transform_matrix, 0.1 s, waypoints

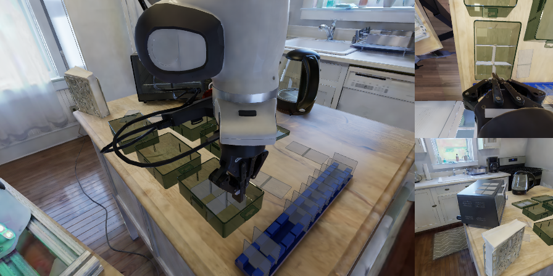R 280 -452 69, 0 0 -100, 95 -31 0, 2. Camera 9 -560 384, 71 45 -54, 52 -85 -4
matrix: 0.306 0.952 -0.001 0.280 0.952 -0.306 -0.003 -0.452 -0.003 0.000 -1.000 0.069; gripper: 0.002

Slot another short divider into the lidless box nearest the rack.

matrix: 0.306 0.952 0.001 0.280 0.952 -0.306 -0.002 -0.452 -0.002 0.002 -1.000 0.065; gripper: 0.000
